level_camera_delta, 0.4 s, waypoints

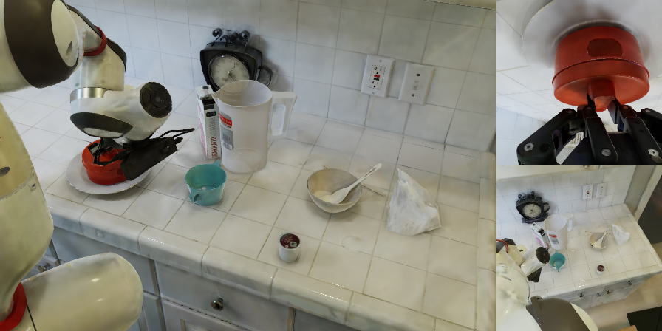R -344 686 929, -51 70 50, -67 5 -74, 24. Camera 771, 0 62 78, 100 0 0

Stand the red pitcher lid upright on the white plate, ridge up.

R504495495500500500526
